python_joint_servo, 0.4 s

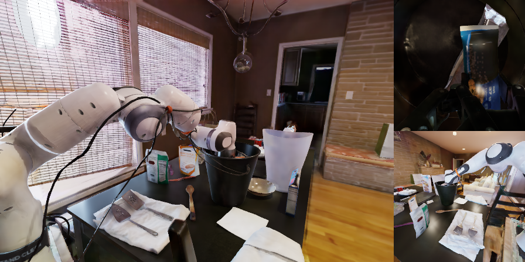R joints -24 56 25 -72 -24 123 -118, 740 -91 68, 0 1 -100, -84 -54 0, 42. Camera 19 -610 556, 69 69 -21, 71 -71 1
arm.servo_j([-0.417, 0.986, 0.430, -1.261, -0.421, 2.148, -2.051])
arm.gripper.move(0.042)

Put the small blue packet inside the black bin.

arm.servo_j([-0.416, 1.014, 0.433, -1.223, -0.436, 2.202, -2.062])
arm.gripper.move(0.060)
